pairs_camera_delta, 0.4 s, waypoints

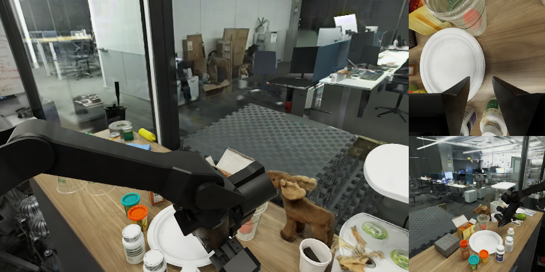R 22 221 501, 9 61 79, 60 60 -53, 33. Camera 510, -1 -90 -44

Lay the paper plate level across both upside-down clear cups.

position x=+7 y=+44 z=+59 rotation rx=+0.0 ry=-0.1 rz=-0.3 grip=-1
